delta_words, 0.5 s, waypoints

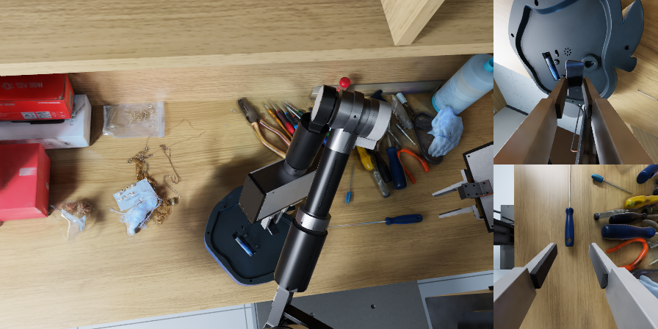R 477 717 207, -41 91 -5, -11 0 99, 37. L 121 707 163, -8 95 -30, 85 23 48, 16. Camera 804, 10 93 36, 99 -11 0

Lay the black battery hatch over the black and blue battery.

R right 0 tipaway 0 close 1 L left 38 down 25 near 33 tipnear 6 ccw 13 tipleft 5 close 14
